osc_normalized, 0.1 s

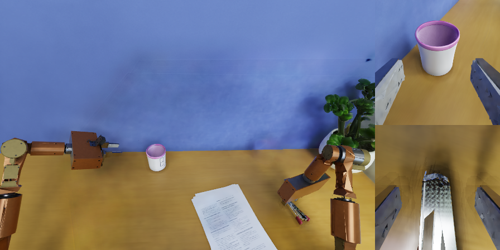R 586 -406 26, 6 2 -100, 34 -94 0, 48. L 699 272 180, 45 -77 -46, -86 -50 1, 42. Base. Camera 208 1 677, 80 0 -61, 0 -100 1

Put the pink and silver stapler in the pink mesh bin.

[-0.001, 0.000, -0.011, 0.000, 0.000, 0.000, -0.13, 0.000, 0.000, 0.000, 0.000, 0.000, 0.000, 0.02, 0.000, 0.000, 0.000]
